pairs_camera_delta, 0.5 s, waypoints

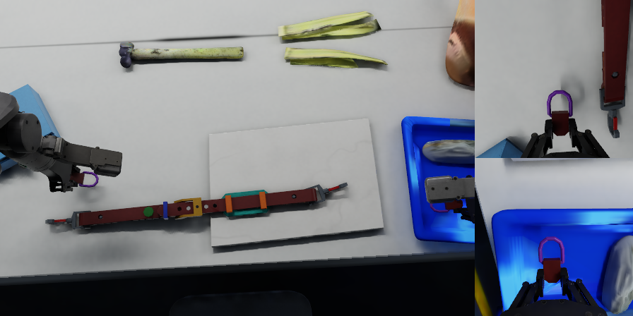R 439 90 800, -8 25 97, -3 -97 24, 21. L -334 39 822, 0 31 95, -4 95 -30, 22. Camera 850, 0 -28 -96

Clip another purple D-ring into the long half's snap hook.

R: position x=-132 y=-32 z=-13 rotation rx=+5.7 ry=+11.5 rz=-13.6 grip=-12 | L: position x=-70 y=+79 z=-46 rotation rx=+1.5 ry=-21.8 rz=+0.4 grip=-12
